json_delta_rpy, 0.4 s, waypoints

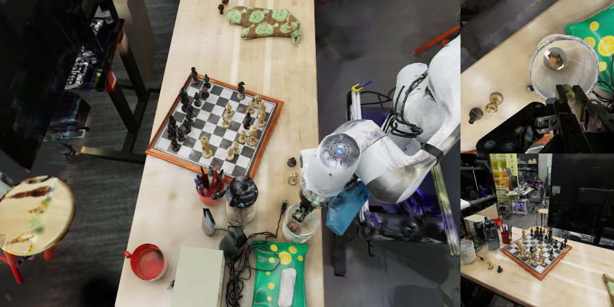R 343 347 185, 1 0 -100, 59 81 0, 14. Camera 512 661 1101, 4 -45 -89, -100 -7 -1

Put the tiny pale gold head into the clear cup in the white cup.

{"arm": {"position": {"x": -1.1, "y": 8.0, "z": -2.8}, "rotation": {"roll": 0.4, "pitch": 0.5, "yaw": -0.5}, "grip": 0.00}}
